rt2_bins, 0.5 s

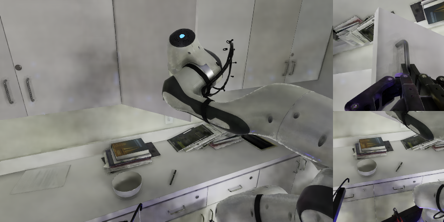R 401 -55 612, 54 -52 -66, 69 72 -1, 9. Camera -178 493 837, 73 -59 -36, -63 -78 0

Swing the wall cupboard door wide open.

0 124 188 128 131 130 109 255
